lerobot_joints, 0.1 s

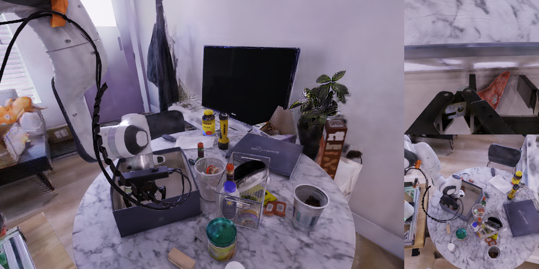R joints 19 27 -8 -142 -25 149 -20, 364 24 30, -25 -34 -91, -82 58 1, 55. Camera 140 -434 571, 67 59 -45, 65 -76 -4
{"j1.pos": 19.4, "j2.pos": 27.2, "j3.pos": -8.2, "j4.pos": -141.6, "j5.pos": -25.2, "j6.pos": 149.1, "j7.pos": -20.1, "grip.pos": 62}

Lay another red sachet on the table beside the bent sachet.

{"j1.pos": 19.3, "j2.pos": 28.4, "j3.pos": -8.5, "j4.pos": -141.8, "j5.pos": -25.7, "j6.pos": 151.4, "j7.pos": -19.4, "grip.pos": 62}
